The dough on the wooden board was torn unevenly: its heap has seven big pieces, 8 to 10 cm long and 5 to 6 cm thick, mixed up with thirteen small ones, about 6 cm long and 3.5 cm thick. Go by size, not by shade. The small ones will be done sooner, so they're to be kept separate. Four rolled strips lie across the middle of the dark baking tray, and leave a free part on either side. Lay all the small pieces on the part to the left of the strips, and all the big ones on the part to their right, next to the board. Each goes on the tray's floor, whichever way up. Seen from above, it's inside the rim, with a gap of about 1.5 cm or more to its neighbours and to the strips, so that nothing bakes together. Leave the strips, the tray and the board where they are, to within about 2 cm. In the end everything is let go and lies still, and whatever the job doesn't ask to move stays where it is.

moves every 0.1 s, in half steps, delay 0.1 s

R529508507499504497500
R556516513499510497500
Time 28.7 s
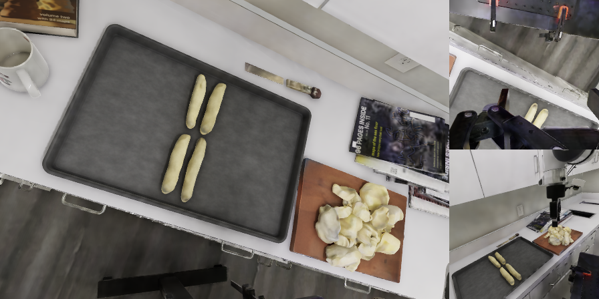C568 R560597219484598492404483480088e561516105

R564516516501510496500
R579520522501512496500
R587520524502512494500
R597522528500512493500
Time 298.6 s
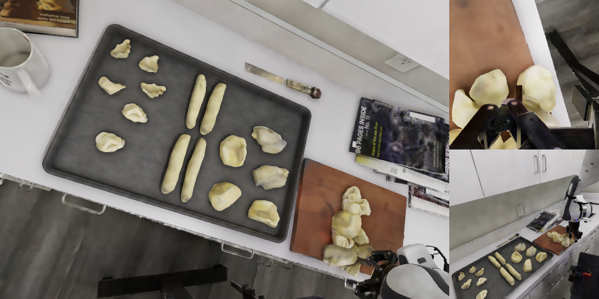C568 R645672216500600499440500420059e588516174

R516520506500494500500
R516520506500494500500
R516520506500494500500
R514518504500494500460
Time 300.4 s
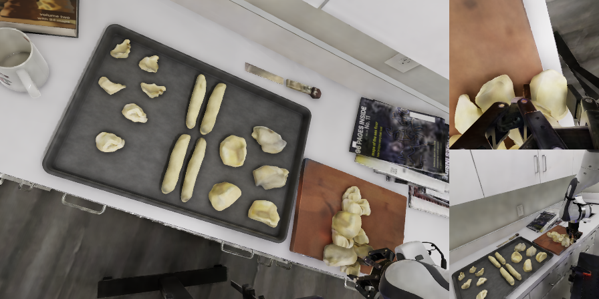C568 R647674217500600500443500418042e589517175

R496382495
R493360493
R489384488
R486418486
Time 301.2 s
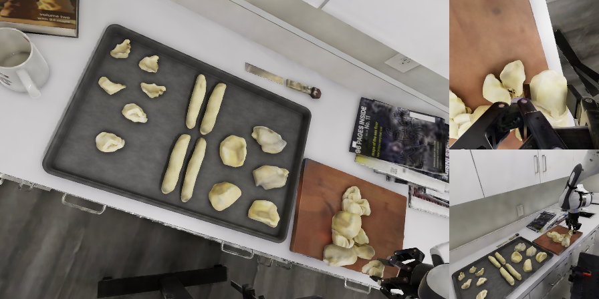C568 R649657219500600501443501418042e580511167

R484482484
R488482492
R491486499
R494492501
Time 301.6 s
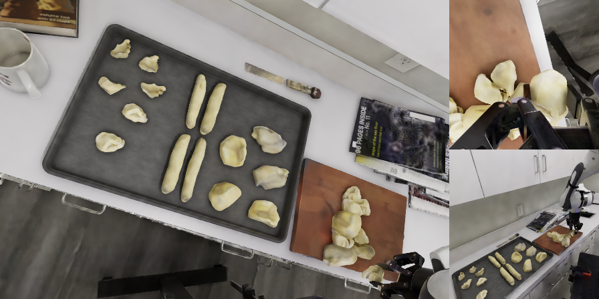C568 R647654217500600500444500417042e579510166

hold
R502504501
R503506499
R504506501
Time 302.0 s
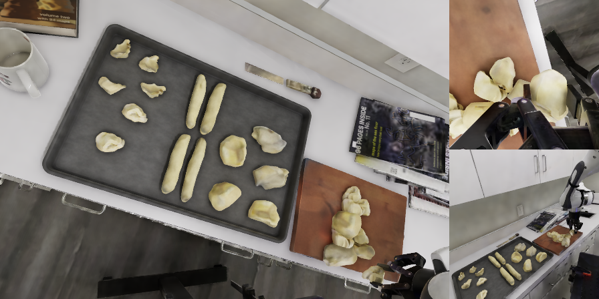C568 R646654216500600499443499418042e578509165

R503506502
R503504502
R503504502
R503504502
R503504502
R503504502
R505504503
R505502503
R507500504
R507500504
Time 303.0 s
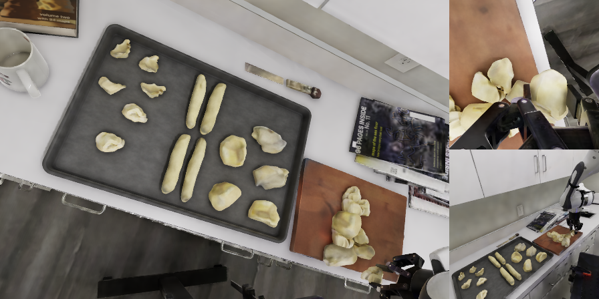C568 R646655216500600499443499418042e578510165

R505500503
R503500502
hold
hold
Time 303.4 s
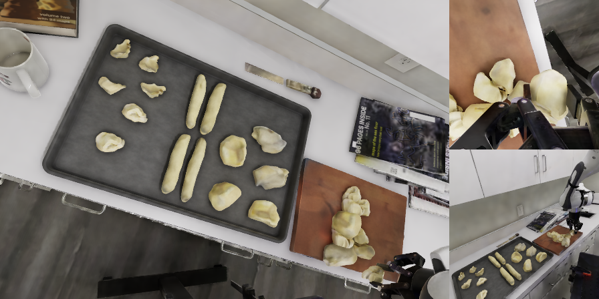C568 R647654217500600499443499418042e578510166

hold
R474496517500498500490
R448490531502494501490
R442488533
R422490537502494501490
R412490535502494501490
R402490536502494501490
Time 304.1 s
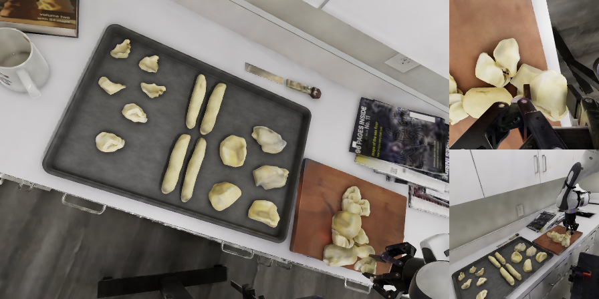C568 R639655224499600499447499416042e576510167

R417490527
R417490527504496501490
R415490527504494501490
R407492532504494501490
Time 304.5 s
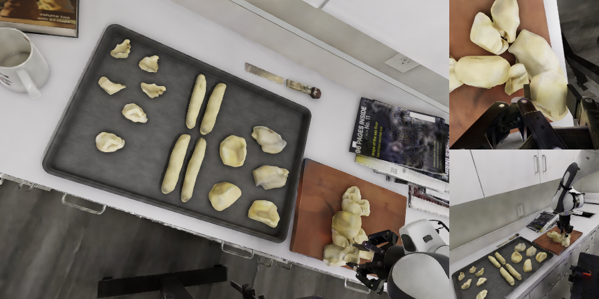C568 R628655230499600499450499413042e573509168

R418492525
R416492526503496502490
R415492527505496503490
R409492533505496503490
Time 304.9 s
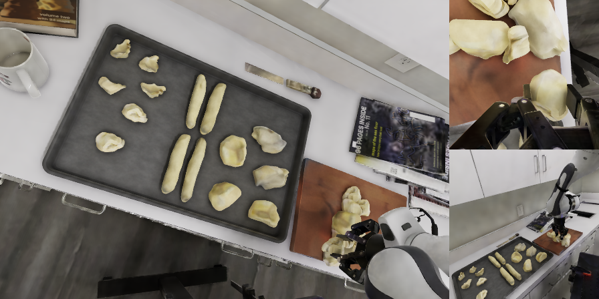C568 R617655236498600500454499411042e570508168

R420492526
R417492527503498502490
R416492528503496502490
R410494531505496503490
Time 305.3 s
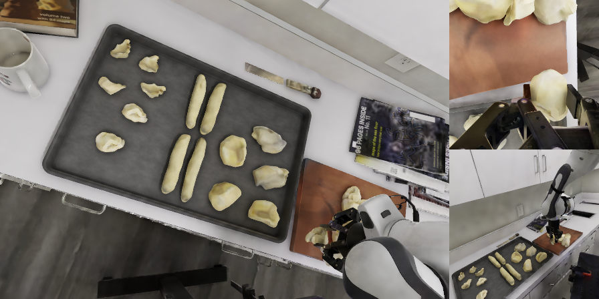C568 R606656242497600500457499410042e568508170

R424494524
R421496524503496502490
R420496526503496502490
R411498532503496502490
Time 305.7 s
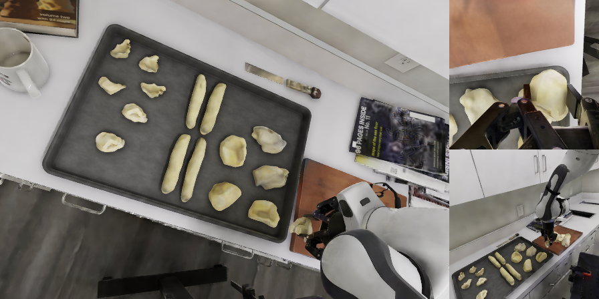C568 R595656248496600501461500408042e566508171

R425498527
R425502529503496502490
R423504533503496502490
R416504540502496504490
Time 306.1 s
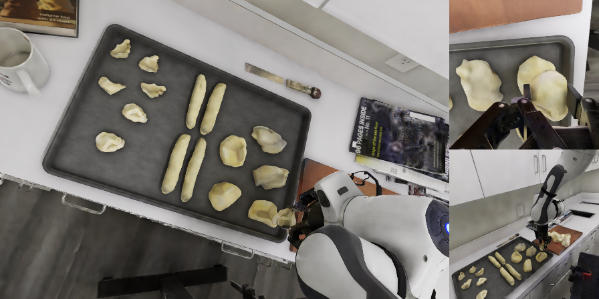C568 R584655253496600502464501407042e564509172

R428504536
R427504541502496504490
R426506542502496504490
R419506547502494504490
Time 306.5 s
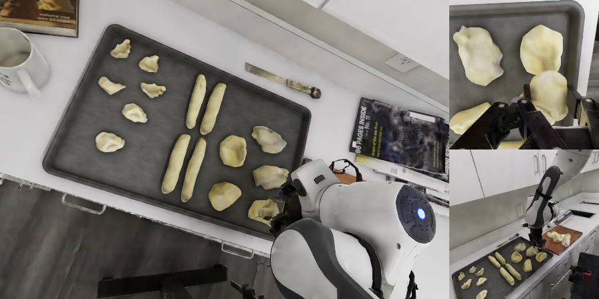C568 R573656258495600503468501405042e562509175

R430506540
R427506541502496504490
R426506542502496504490
R419506547501494503490
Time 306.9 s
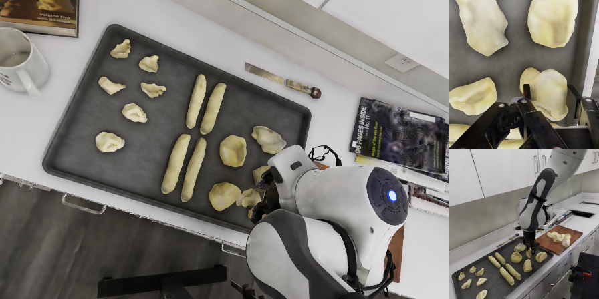C568 R562656264494600504471502404042e561511179

R433506539
R430506540502494501490
R427506541502494501490
R420506545502494501490
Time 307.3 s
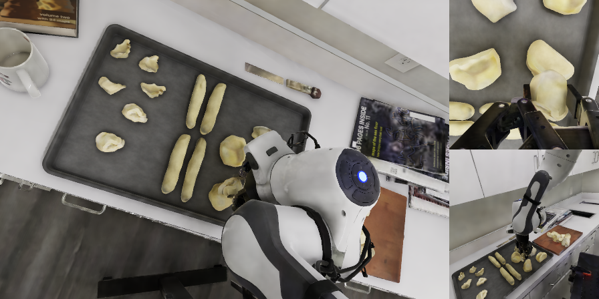C568 R552657271493600505475503403042e559513183

R433506539
R430506540501494503490
R428506543501494503490
R420506548501492503490
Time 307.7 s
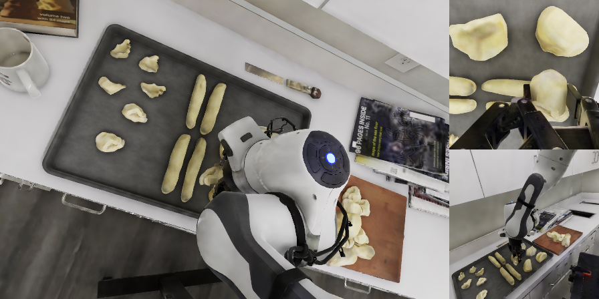C568 R541657277492600506478504403042e558515188

R433506539
R428506539499494502490
R427506541497494501490
R420506545497492501490
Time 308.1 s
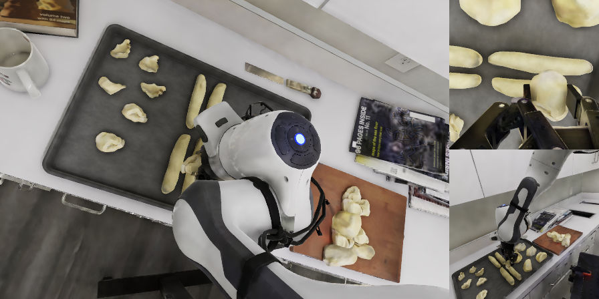C568 R530658283491599507482505402042e556518192

R432504534497494501490
R431504536497494501490
R430504537497494501490
R422504542497494501490
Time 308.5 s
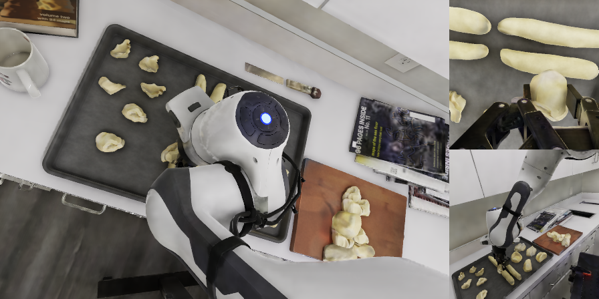C568 R520659289490599508486507401042e553521197

R433504535496494499490
R431506536496494499490
R428506539497494501490
R421506546497492501490
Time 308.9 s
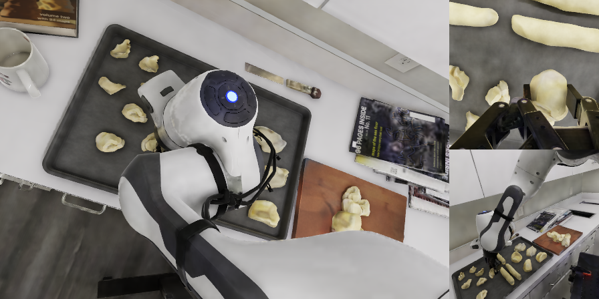C568 R509659295489599508489507401042e550525202

R435504536497494501490
R431506538496494499490
R429506542497494498490
R421506546498494499490
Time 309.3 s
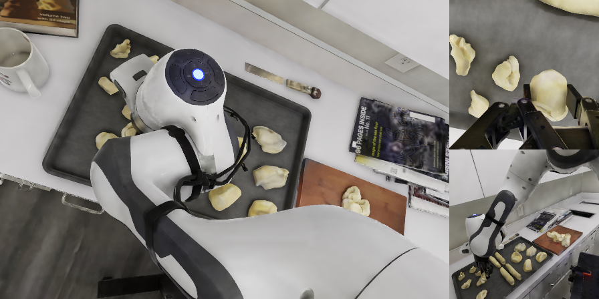C568 R498660301488599508493508401042e546530206

R433506539
R433516539498494499490
R433524542497494498490
R435528543497494498490
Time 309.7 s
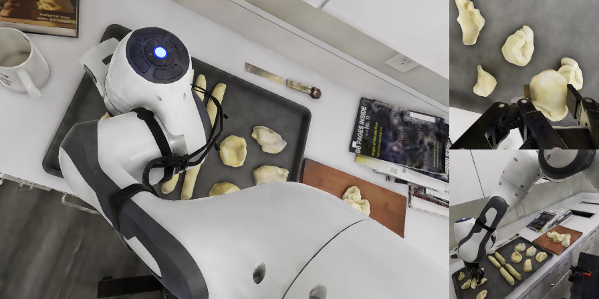C568 R487661306487599509497509400042e542536211

R443540539
R455548532498496499490
R467550528
R479538520
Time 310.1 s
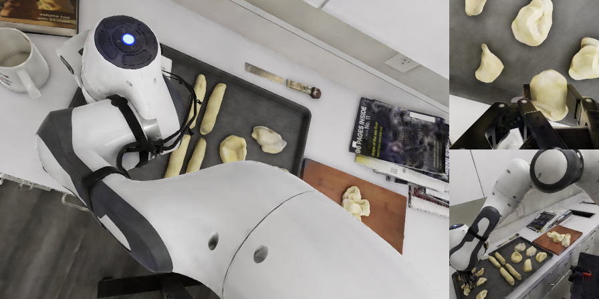C568 R479668310486599508499508400042e539544215

R486532517
R491526513
R493522510
R494520508
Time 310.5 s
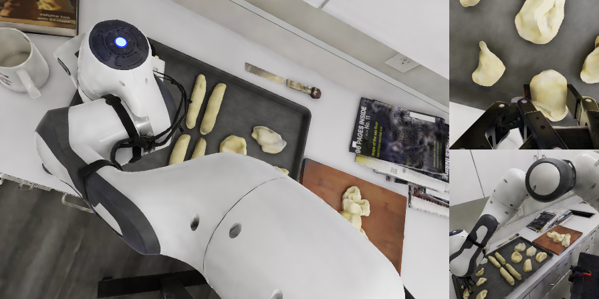C568 R478673312486599508499508400042e537549218

R494516508
R494516508
R494516508
R494516508
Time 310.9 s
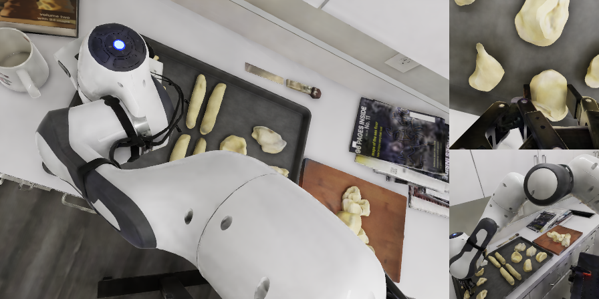C568 R478676312486599507500507400042e537551219

R496510507
R496504507
R496500507
R496496507
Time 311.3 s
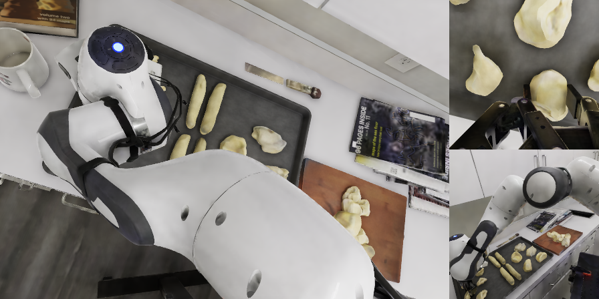C568 R478678312486599507500507400042e536552219

R496496507502500497515
R497498505501500498515
R499498502501500498515
R500500500500500500509
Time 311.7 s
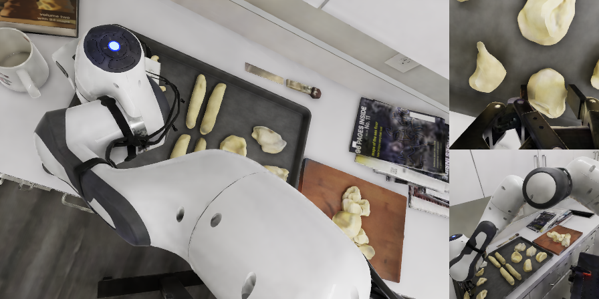C568 R477677313487599508500508400057e536552219

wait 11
R504486498
R505470496
R512440493
R521412487
R545410475497502498500
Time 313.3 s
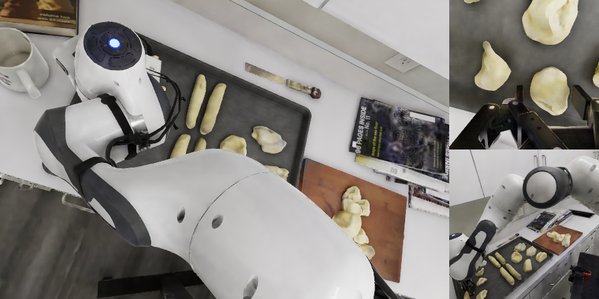C568 R477673315487599510499510400057e536550218

R570418456494504498500
R588432443492504497500
R569454443491504499500
R571468439491502499511
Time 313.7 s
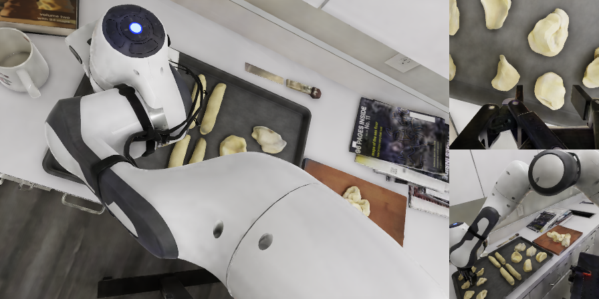C568 R489663314489599510495510401059e541542215

R574478436493502500511
R584480436493502500509
R570482446
R573480448496500502500
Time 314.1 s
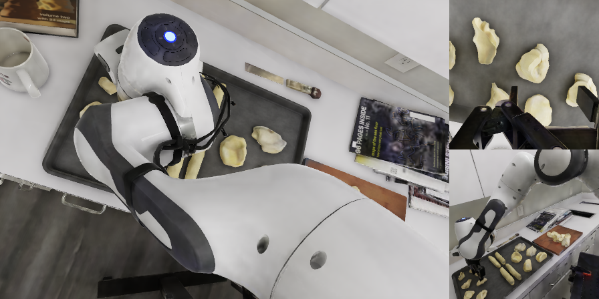C568 R499663309491599508493507401069e545537212

R576480447498500503500
R584482446498502503500
R569482450
R571482451498500503500
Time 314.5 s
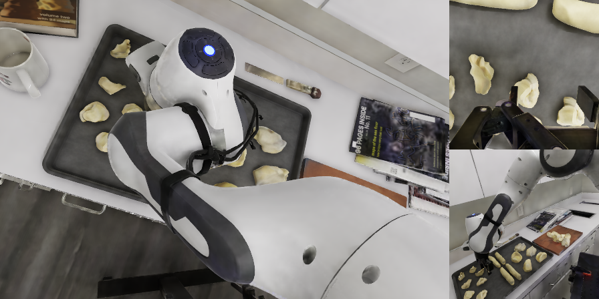C568 R511662306491599507490506401069e550533209

R574480451499500502500
R580480448499502502500
R567482453
R570482453499502502500
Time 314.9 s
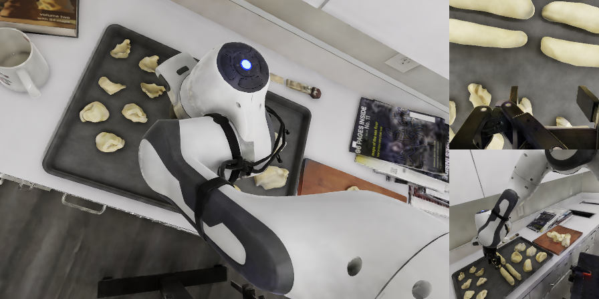C568 R522661302492599506487505401069e554529206

R575482452
R584482450499502502500
R570482456
R573482455499502502500
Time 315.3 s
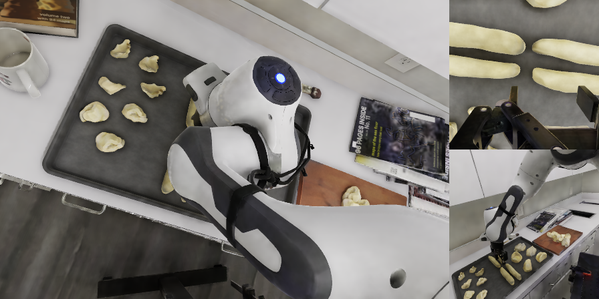C568 R534661298492600505485504401069e558526203

R576484454500502500500
R584484453500502500500
R568484456
R570484456502502501500
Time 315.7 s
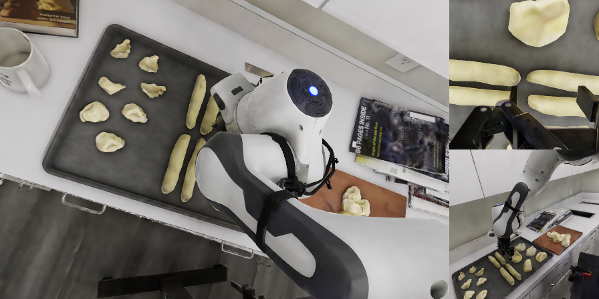C568 R545661295493600504482503402069e561524200

R573482455502502501500
R583484452500502500500
R569484457
R571484458499502502500
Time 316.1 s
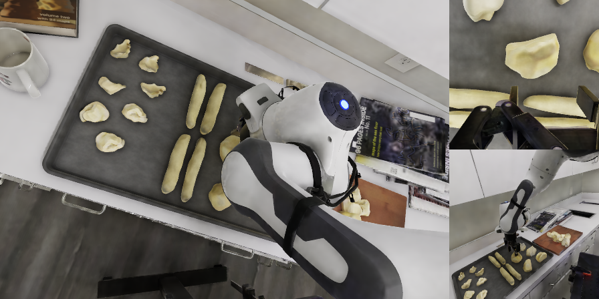C568 R557660291494600504479503402069e564522197

R572484457499502502500
R581484453499504502500
R565484457
R568484456
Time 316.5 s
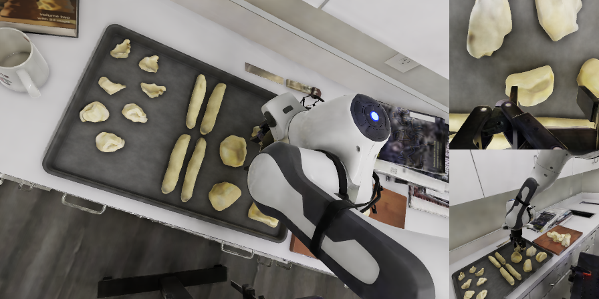C568 R569660288495600504476502403069e567521195

R569482454499502502500
R578482451
R563484456499502502500
R566484455499502502500
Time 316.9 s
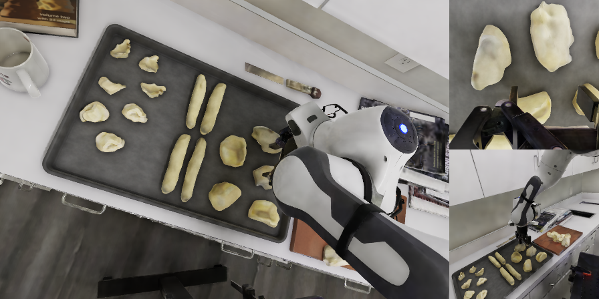C568 R581659285495600504474502404069e570520193

R567484453497502501500
R575484452497502501500
R559484455
R562484454496502502500
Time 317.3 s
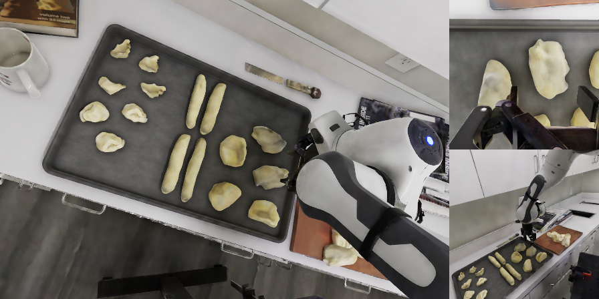C568 R594659281497600504471503404069e573519191

R564484454
R574482451496502502500
R559482458
R561482459498502503500
